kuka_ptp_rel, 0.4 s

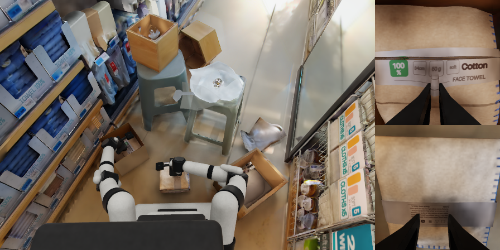R joints -39 21 -73 -99 -12 62 -51, 374 19 132, -1 12 -99, 100 4 -1, 32. L joints -34 23 -14 -42 -26 14 -62, 550 336 100, 17 -24 -96, -82 -57 0, 9. Camera -99 -33 1359, 55 -2 -84, -3 -100 1

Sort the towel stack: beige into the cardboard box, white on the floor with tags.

R: PTP_REL {A1 1.02, A2 -0.24, A3 0.29, A4 1.85, A5 -0.64, A6 -2.36, A7 0.34}
L: PTP_REL {A1 -0.43, A2 1.55, A3 -3.33, A4 -1.15, A5 4.12, A6 1.08, A7 1.21}
L: GRIP(29.8)
